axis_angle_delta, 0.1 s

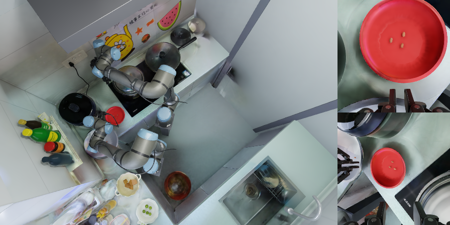R 483 -332 349, -6 47 -88, 11 -87 -47, 40. L 467 -34 146, -2 -19 -98, -100 -6 3, 14. Camera -124 130 1582, 6 -26 -96, -97 -24 0

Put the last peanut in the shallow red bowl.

right position: 0.0 0.0 0.0; rotation: 0.64 0.77 -0.01 0.1; gripper: 4.0
left position: 0.0 2.4 -0.6; rotation: 0.94 -0.19 0.29 2.0; gripper: 1.5
